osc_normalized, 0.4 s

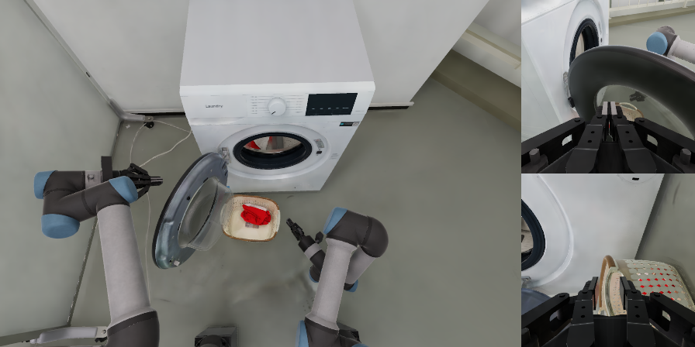R 530 -100 171, 83 54 -17, -14 -10 -99, 25. L 566 389 673, 22 -84 -50, -97 -25 0, 1. Camera 224 58 1468, 41 -1 -91, -4 -100 0

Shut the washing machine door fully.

[-0.001, 0.003, 0.003, 0.000, 0.000, 0.000, 0.40, -0.069, -0.123, -0.006, 0.001, 0.003, 0.018, 0.99]
